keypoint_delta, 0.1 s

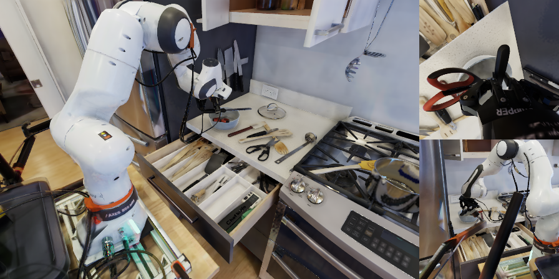R 28 548 1051, 8 90 43, -19 -41 89, 27. Camera 639, -1 58 81, 100 2 0

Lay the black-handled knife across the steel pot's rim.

R499466496492489522503511475
